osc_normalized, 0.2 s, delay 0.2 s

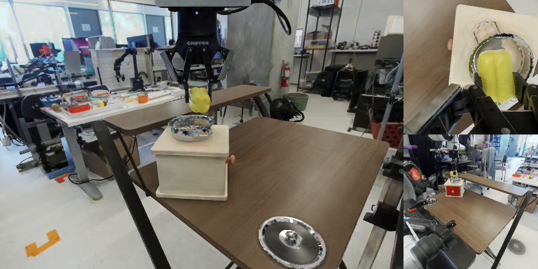R 668 268 196, 0 2 -100, 65 76 2, 41. Camera 342 559 287, 69 -62 -37, -68 -73 -4

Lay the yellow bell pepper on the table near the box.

[-0.236, -0.255, -0.051, 0.000, 0.000, 0.000, 0.96]
